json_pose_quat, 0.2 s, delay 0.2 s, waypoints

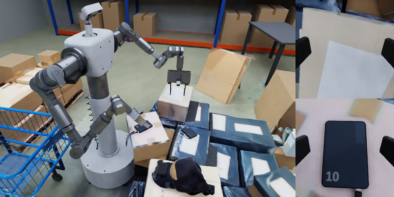R 381 -95 303, 33 48 -81, 83 -56 1, 94. L 536 220 375, 5 -20 -98, -98 -21 0, 94. Camera 744 -1008 1167, -28 78 -56, 94 34 0
{"right": {"position": [0.381, -0.095, 0.303], "rotation": [0.141, -0.840, -0.448, -0.271], "gripper": 0.094}, "left": {"position": [0.536, 0.220, 0.375], "rotation": [0.064, 0.774, -0.625, 0.081], "gripper": 0.094}}

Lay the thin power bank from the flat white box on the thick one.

{"right": {"position": [0.380, -0.094, 0.278], "rotation": [0.135, -0.845, -0.446, -0.264], "gripper": 0.088}, "left": {"position": [0.536, 0.219, 0.375], "rotation": [0.062, 0.776, -0.623, 0.082]}}
